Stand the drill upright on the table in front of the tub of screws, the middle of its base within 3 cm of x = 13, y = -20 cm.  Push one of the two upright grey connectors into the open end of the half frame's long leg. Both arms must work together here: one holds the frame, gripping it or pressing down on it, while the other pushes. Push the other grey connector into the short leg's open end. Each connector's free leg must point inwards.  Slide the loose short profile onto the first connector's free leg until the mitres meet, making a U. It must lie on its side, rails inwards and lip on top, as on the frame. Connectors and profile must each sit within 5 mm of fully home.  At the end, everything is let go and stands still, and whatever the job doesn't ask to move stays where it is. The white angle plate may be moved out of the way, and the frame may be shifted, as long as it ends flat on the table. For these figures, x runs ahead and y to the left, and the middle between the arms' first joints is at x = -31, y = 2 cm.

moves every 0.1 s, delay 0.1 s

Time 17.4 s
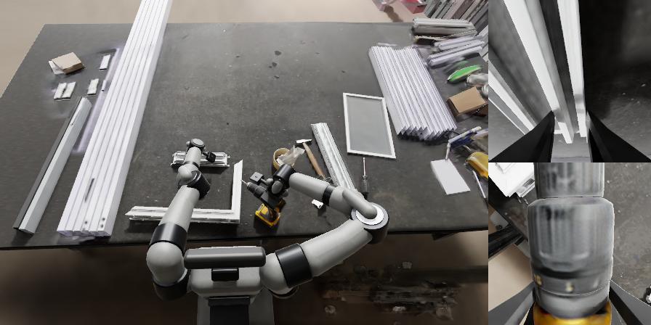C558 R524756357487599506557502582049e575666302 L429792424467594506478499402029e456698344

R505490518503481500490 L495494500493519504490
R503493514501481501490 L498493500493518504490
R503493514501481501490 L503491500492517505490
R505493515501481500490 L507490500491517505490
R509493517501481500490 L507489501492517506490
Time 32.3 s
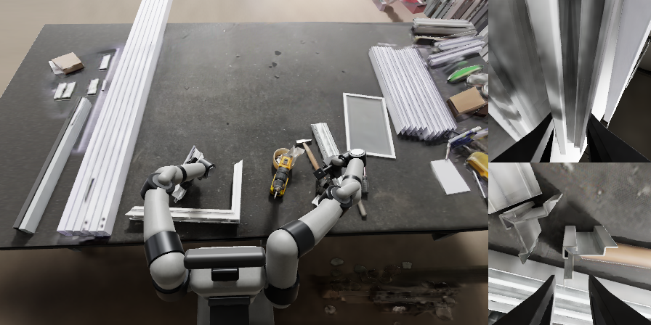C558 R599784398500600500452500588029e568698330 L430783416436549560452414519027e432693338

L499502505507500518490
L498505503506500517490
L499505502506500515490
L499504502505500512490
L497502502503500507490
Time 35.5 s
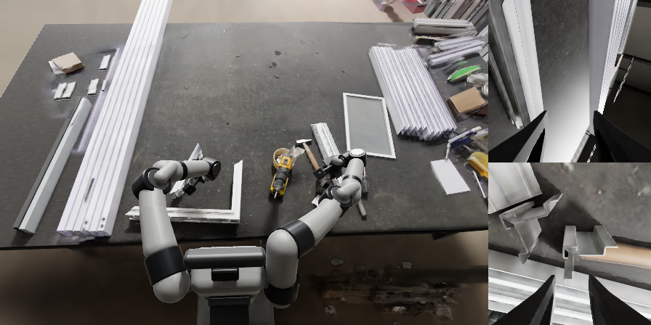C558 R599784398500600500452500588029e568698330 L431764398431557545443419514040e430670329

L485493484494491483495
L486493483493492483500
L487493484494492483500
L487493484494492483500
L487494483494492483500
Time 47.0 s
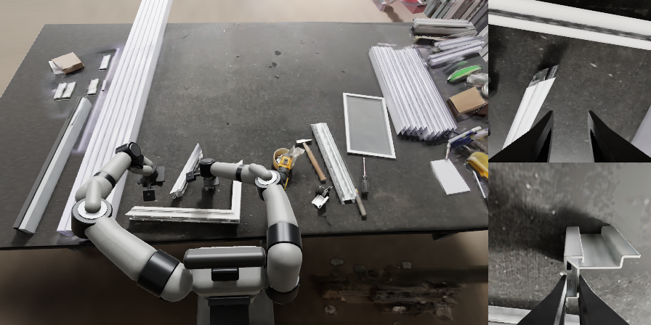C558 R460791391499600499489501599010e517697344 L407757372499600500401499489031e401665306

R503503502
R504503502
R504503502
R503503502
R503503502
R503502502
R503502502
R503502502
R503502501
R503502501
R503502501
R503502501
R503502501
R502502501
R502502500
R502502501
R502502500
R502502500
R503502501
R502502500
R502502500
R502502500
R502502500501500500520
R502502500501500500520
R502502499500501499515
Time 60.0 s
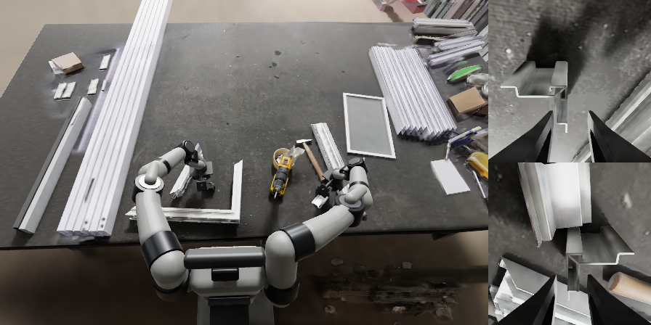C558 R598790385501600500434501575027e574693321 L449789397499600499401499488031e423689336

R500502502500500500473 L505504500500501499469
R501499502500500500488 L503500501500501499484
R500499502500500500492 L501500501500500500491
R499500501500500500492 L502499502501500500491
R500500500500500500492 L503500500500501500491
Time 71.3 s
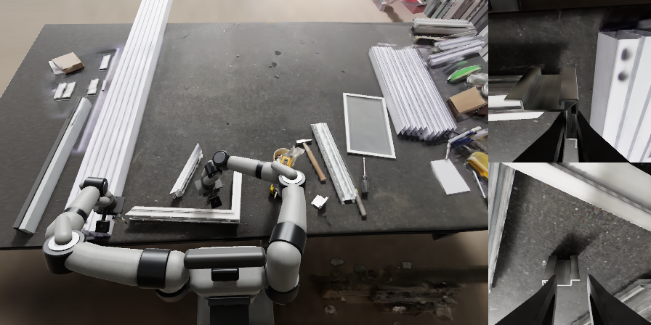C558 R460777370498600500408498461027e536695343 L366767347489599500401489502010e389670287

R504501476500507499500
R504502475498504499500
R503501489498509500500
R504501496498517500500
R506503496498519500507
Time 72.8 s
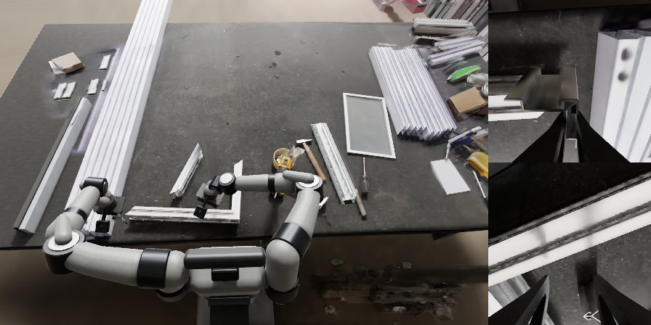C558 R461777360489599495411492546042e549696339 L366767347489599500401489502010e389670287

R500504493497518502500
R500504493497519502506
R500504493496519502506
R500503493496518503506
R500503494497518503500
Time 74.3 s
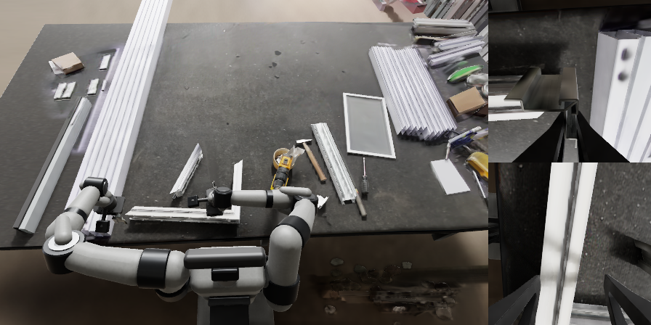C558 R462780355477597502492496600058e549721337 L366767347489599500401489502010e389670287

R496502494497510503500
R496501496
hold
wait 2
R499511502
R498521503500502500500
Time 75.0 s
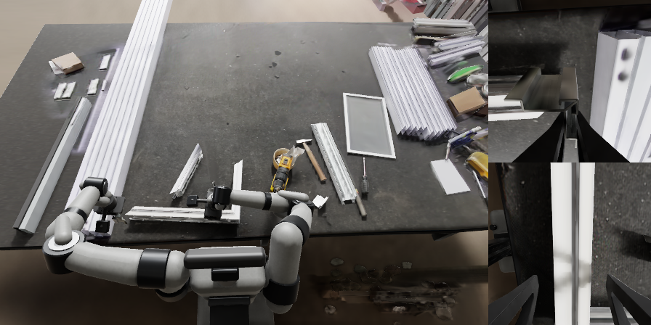C558 R461780353474597501503499600061e547728335 L366767347489599500401489502010e389670287

R498525500
R497524496
R497514497500499500460e500499500
R498505499500499500460e500495502
R498499501501499500460
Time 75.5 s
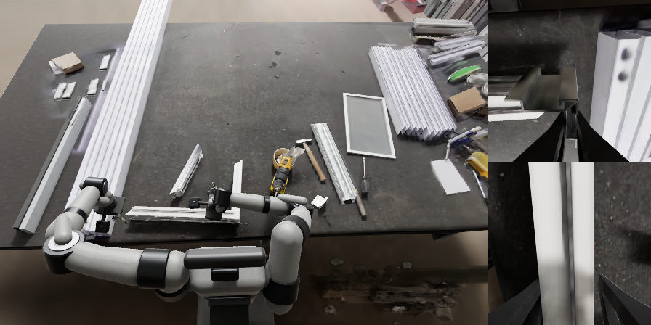C558 R461790353474597501506501600042e547732334 L366767347489599500401489502010e389670287

R499498503502500500464
R499498504502500500464
R499498503502499500464
R499498503
R499498502
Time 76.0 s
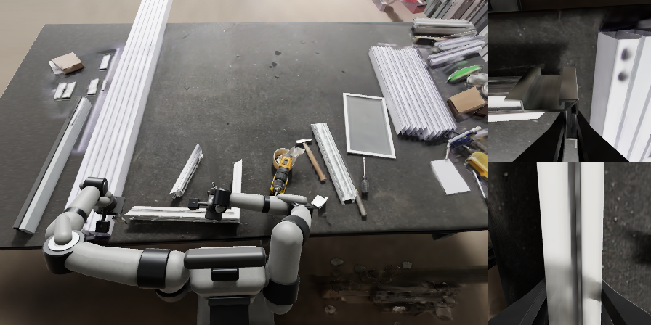C558 R461790353474597501505501600037e547731334 L366767347489599500401489502010e389670287

hold
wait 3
R504498495
R509496489
R515497481
R518501477498499501490e521496491
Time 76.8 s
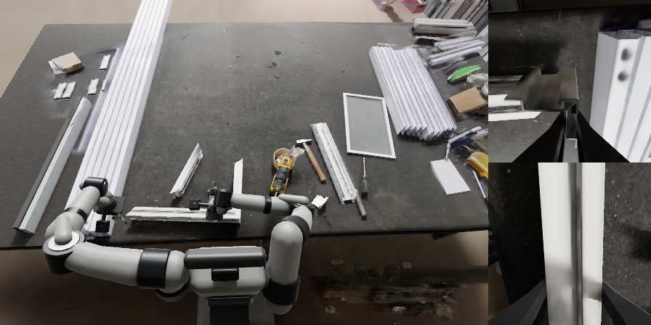C558 R463788351474597503505498600037e550730333 L366767347489599500401489502010e389670287

R518502476e521492492
R515501480499499500490
R510499487
R509500488
R508501487498499500490e510488498
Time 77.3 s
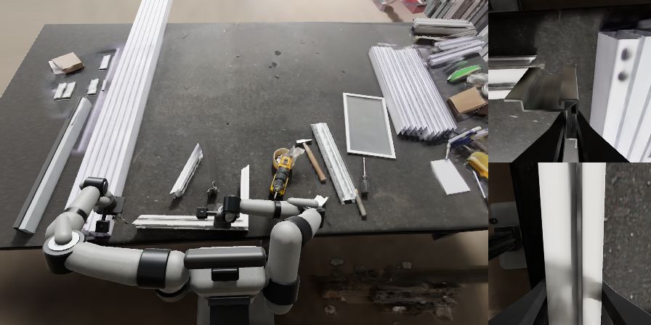C558 R471789343475597502504499600037e557729330 L366767347489599500401489502010e389670287

R507501488e509484500
R506499493
R505500494
R504500493
R501503494e503486502
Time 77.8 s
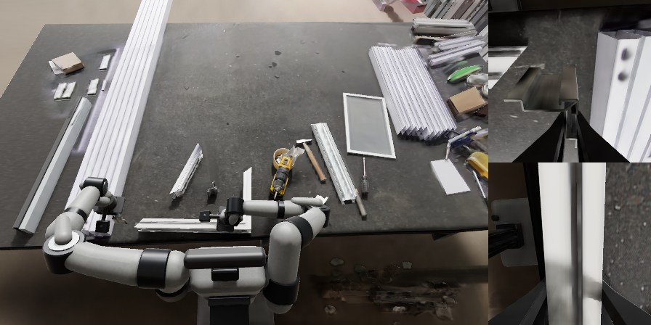C558 R474789340475597502503499600037e560724329 L366767347489599500401489502010e389670287

R500506495e501485504
R501503499
R501503497
R500502497
R500502497
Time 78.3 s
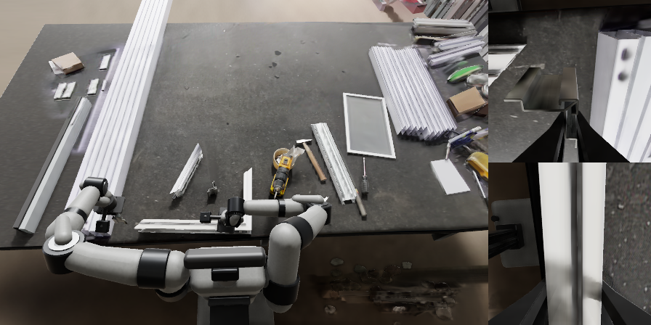C558 R474790340474597502503499600037e560721330 L366767347489599500401489502010e389670287

R500502496
R500502497
R500502497
R500502497
R500502497
R500501498
R500501498
R500501498
R500501498
R500501498
R500501498
R500501498
R500501498
R500501498
R500501498
R500501498 L499515500
R500501498 L498530501
R500501498 L498530499
R500501498 L498527500
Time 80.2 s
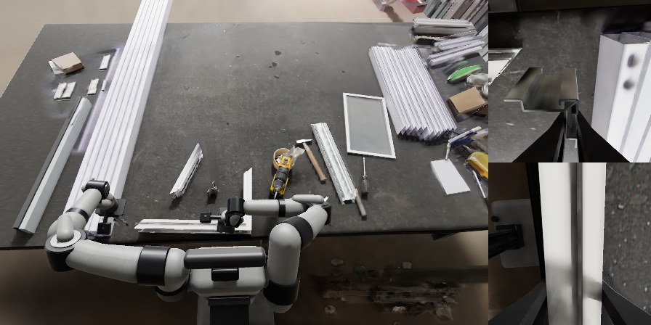C558 R474790340474597502503499600037e560721330 L366776346489599499401489502010e388673289

R500501498 L498525501
R500501498 L499523501501499500491
R500501498 L500519500
R500501498 L498514501
R500501498 L499513501
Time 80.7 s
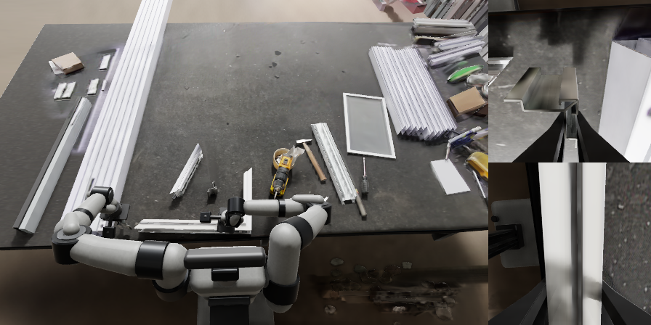C558 R474790340474597502503499600037e560721330 L365784346489599500401489502010e387677293

R500501498 L500511501
R500501498 L500508501
R500501498 L502504502
R500501498 L505502502
R500501498 L508501502
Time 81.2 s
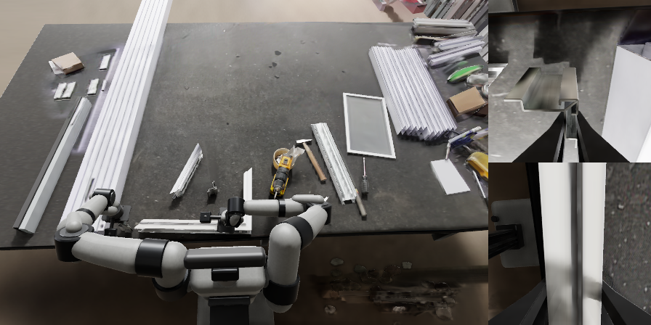C558 R474790340474597502503499600037e560721330 L365788346488599500401488501010e387678294

R500501498 L509501501
R500501498 L507501500
R500501498 L503501500
R500501498
R500501498
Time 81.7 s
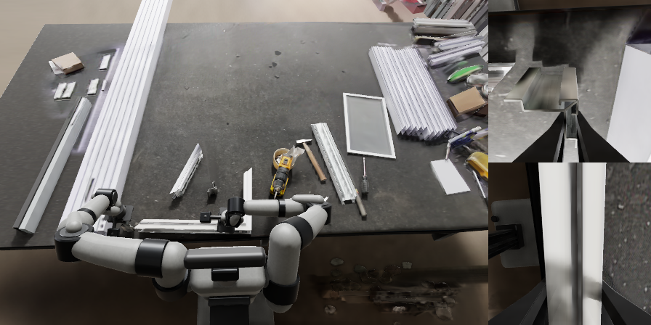C558 R474790340474597502503499600037e560721330 L367789346488599500401488501010e387678294

R500501498
R500501498
R500501498
R500501498
hold
R500501498
R500501498
R500501498
R500501498
R500501498
R500501498 L506501502
R500501498 L511502504500501500491
R500501498 L509501503
R500501498 L506500501
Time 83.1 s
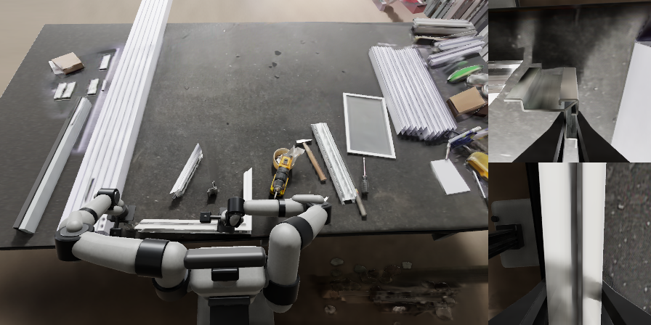C558 R474790340474597502503499600037e560721330 L370789347489599500401489502010e387678295

R500501498 L505500499
R500501498 L506498498
R500501498 L504495498
R500501498 L503496498499500499491
R500501498 L503500497499500497491
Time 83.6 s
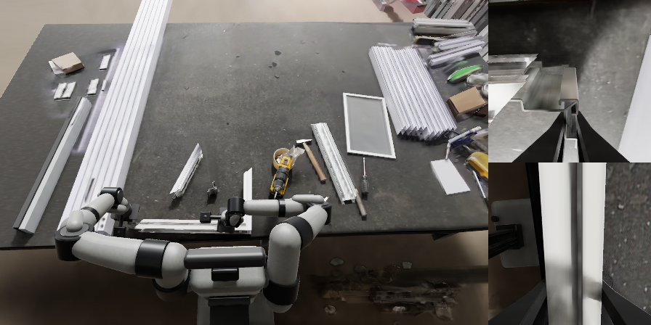C558 R474790340474597502503499600037e560721330 L373788348489599501401489503010e388678295

R500501498 L504503495499500495491
R500501498 L506503495499500494491
R500501498 L503502496499499496491
R500501498 L499501497
L499500498
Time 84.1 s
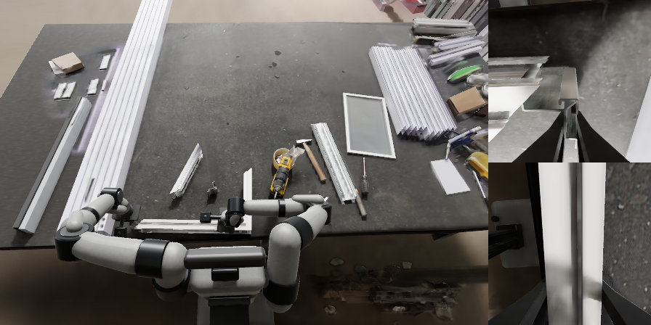C558 R474790340474597502503499600037e560721330 L376789347494600501400494504009e387678295

L499500498
L498500498
L498500498
L498500499
hold
hold
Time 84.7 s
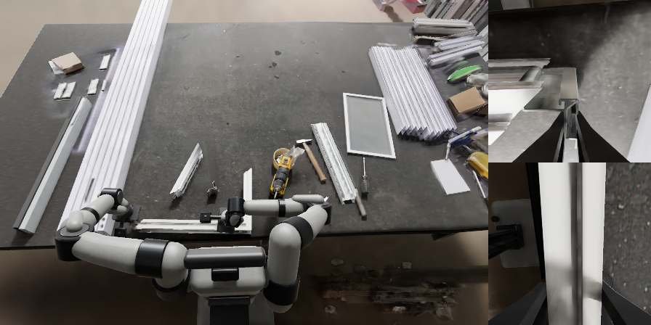C558 R474790340474597502503499600037e560721330 L375789347495600500400495503009e387678295

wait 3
L501501498500500498491
L502502496500499497491
L502502496500499497491
L505502499500500496491
L506502502
L506502504
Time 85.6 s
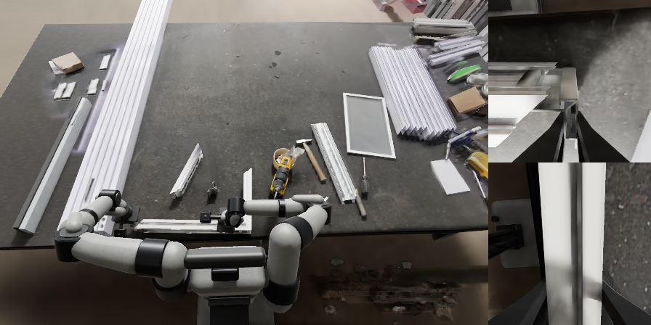C558 R474790340474597502503499600037e560721330 L377790346500600500400500502010e387678294

L506501504
L508500503
L509500502
L511500502
L512501501
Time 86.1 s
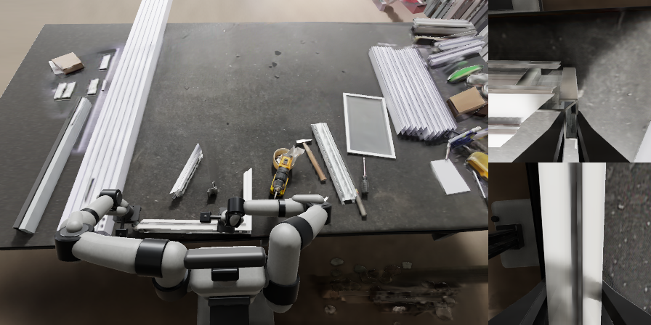C558 R474790340474597502503499600037e560721330 L379790346501600500400501501010e387679295

L508500501
L509499501
L510499500
L512500501
L508500501
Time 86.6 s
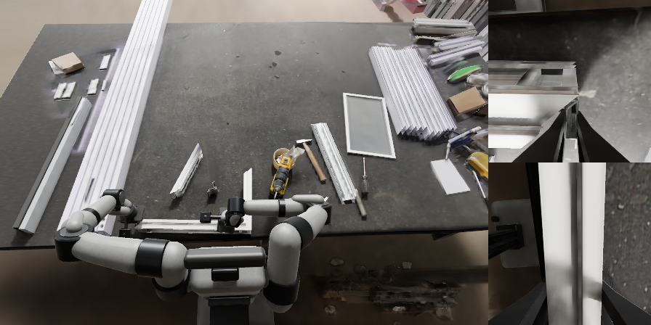C558 R474790340474597502503499600037e560721330 L382790346501600500400501501010e387678294

L506500500
L504500500
L504500500
L503500500
L503500500
L503500500
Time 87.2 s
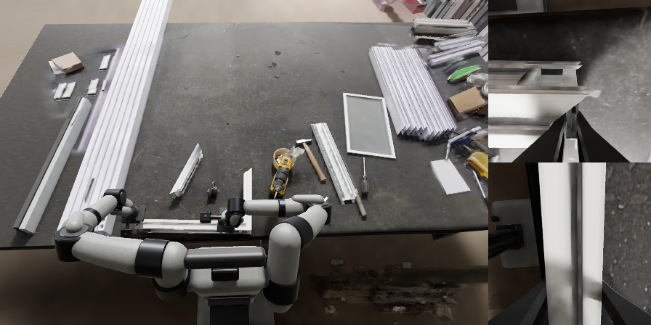C558 R474790340474597502503499600037e560721330 L383790346501600500400501501010e387678294

hold
hold
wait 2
L499500500500500500514
L497500500500500500508
L498499513500500500506
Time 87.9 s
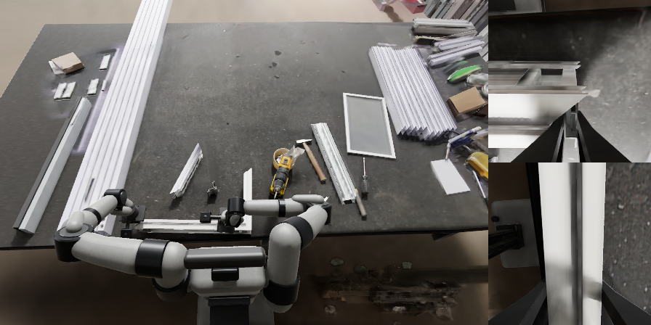C558 R474790340474597502503499600037e560721330 L382790346499600500400499501013e387678295

L501498526
L503478530501500499508
L500461517500500500508
L507463515500498501509
L518473519500496501506
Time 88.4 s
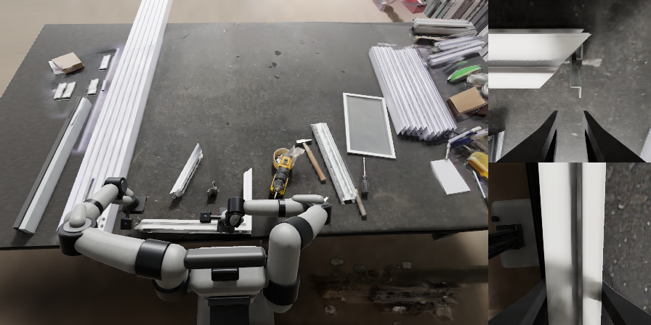C558 R474790340474597502503499600037e560721330 L384781355501600499400501501023e389677298

L523484515499497501500
L528493514499497500500
L529498515498497501500
L532499517498497500500
L520498513
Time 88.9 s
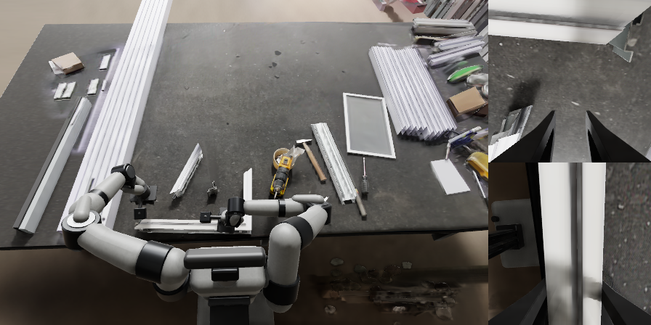C558 R474790340474597502503499600037e560721330 L399776361502600496400502494027e392675302

L516498512500497501500
L521499515499495502500
L530499517499496501500
L520500513
L516500511499497502500
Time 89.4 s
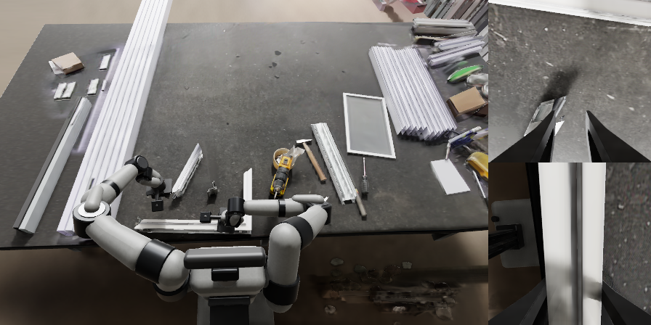C558 R474790340474597502503499600037e560721330 L413775367504600493401503489027e396676310

L519501514498495502500
L530500518499496501500
L520500512
L518499513500497501500
L522500516499495501500
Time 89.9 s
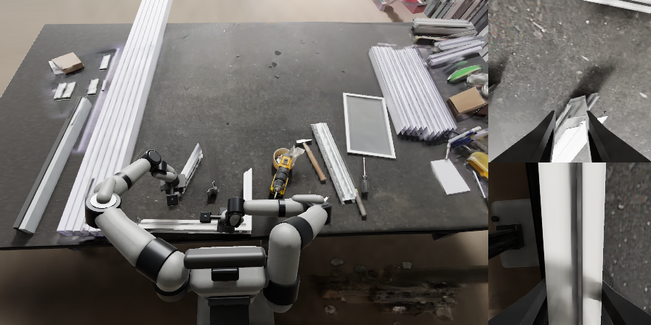C558 R474790340474597502503499600037e560721330 L425776372504599490401502484027e401677316

L531500518499495501500
L523500513
L518500513500498501500
L521500516499495501500
L530500518499495500500
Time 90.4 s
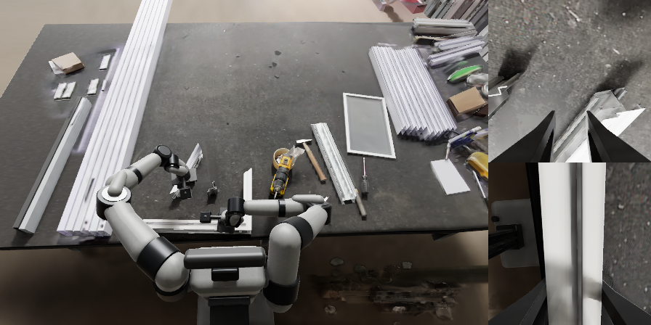C558 R474790340474597502503499600037e560721330 L436775379504599488403501477027e406678322

L524501511
L520504511499497501500
L522506515498494501500
L528506517499495500500
L523505510
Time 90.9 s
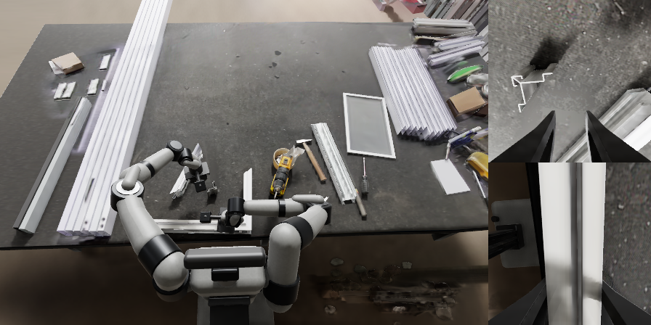C558 R474790340474597502503499600037e560721330 L452776386505599486405501470027e413682329

L514508508499498501500
L511510509499496501500
L509510509499496500500
L511508506
L507507506500498501500
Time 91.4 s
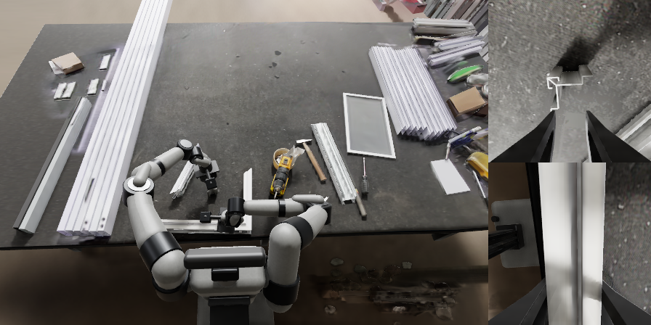C558 R474790340474597502503499600037e560721330 L458780389506599484405501468027e418686333

L505506506
L504505506
L503504506500498500500
L502505505
L502505505
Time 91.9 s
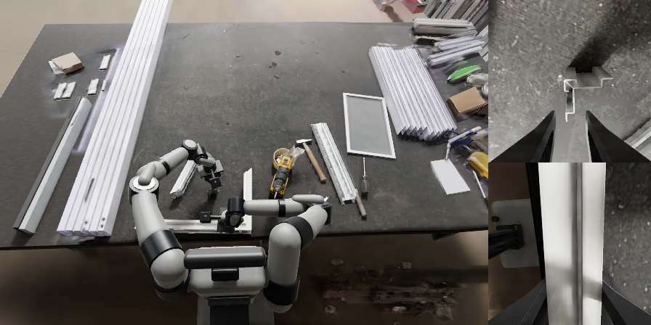C558 R474790340474597502503499600037e560721330 L462782390507598484406501466027e420689335

L501504505
L499502504
L497501504
L496501503
L496501503
L497501503
L497501503
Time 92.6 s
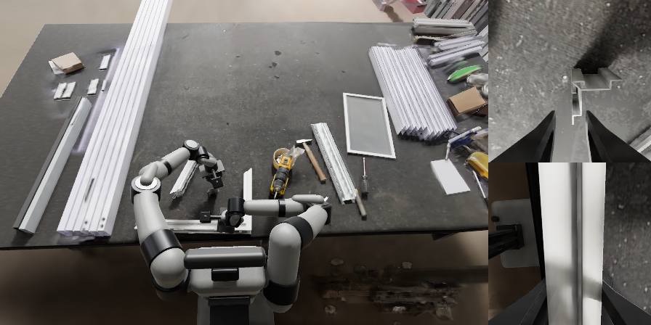C558 R474790340474597502503499600037e560721330 L463783391507598484406501465027e421690336

L498500502
hold
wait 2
L498509499500498500500
L496517497
L497521496
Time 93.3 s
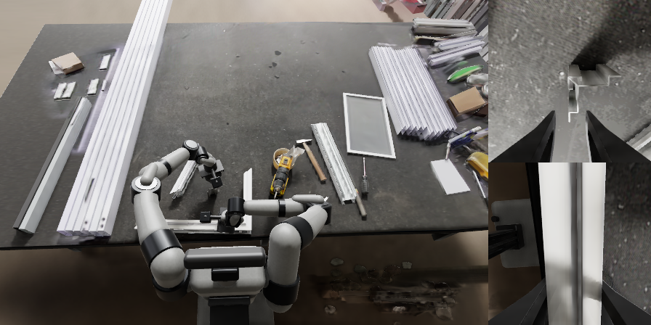C558 R474790340474597502503499600037e560721330 L462785391506599484407500464027e421691336

L499519497
L501511499500499500473
L502504499500499499473
L501501499500500499486
L500501499500500499491
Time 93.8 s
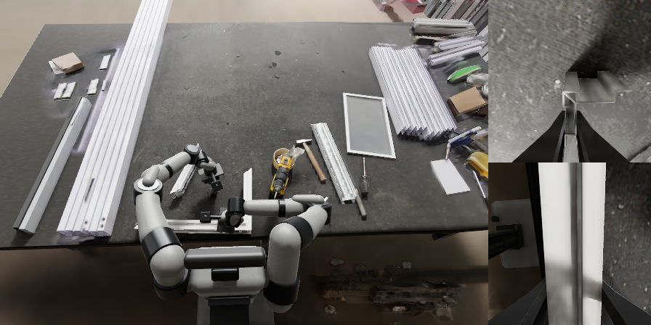C558 R474790340474597502503499600037e560721330 L462791391506598484407500463010e421694336

L500500500500500500491
L500500500500500500491
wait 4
L499478500
L499456500
L505445507501499500491
L509448514502497500491
L514467513501491499491
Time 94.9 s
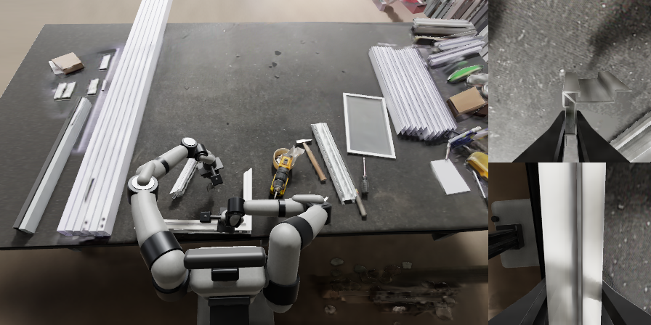C558 R474790340474597502503499600037e560721330 L463776392507599484408500461010e420687335

L516482513502485498491
L518493514501483499491
L521495514501483499491
L524496516501483498491
L525496518502483498491
